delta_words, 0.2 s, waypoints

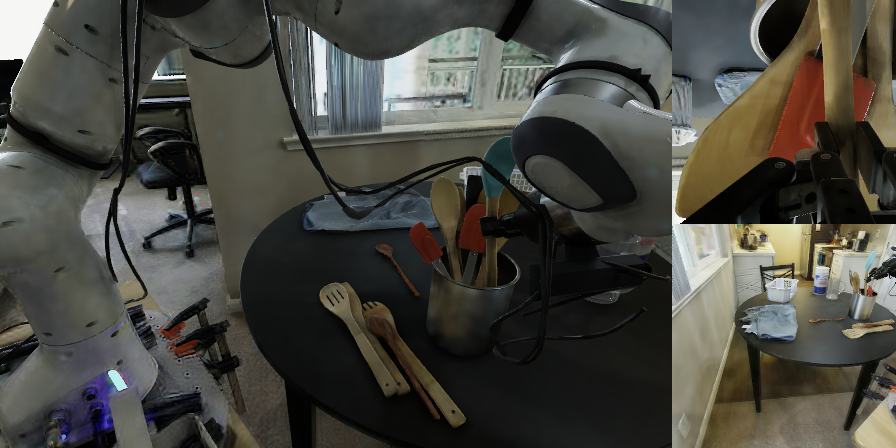R 254 293 528, -13 60 79, -99 0 -16, 16. Camera 514, -1 46 89, 100 2 0

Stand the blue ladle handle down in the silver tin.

R right 4 down 17 near 1 tipright 1 close 16
